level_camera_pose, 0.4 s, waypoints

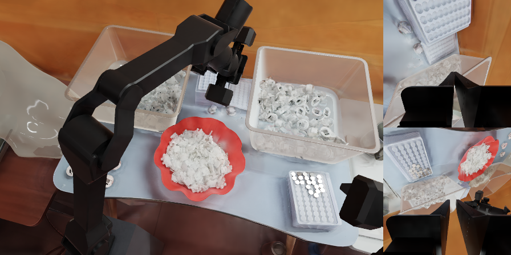R 260 395 106, -31 72 62, -89 -45 8, 10. L 123 480 434, 47 81 35, 35 -54 77, 0. Camera 636, 0 87 49, 100 1 0
R565599276469572562411455508010 L531620358547581535535446577000

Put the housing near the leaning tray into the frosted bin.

R565599277469572562411455508011 L531641354524595518514478596000
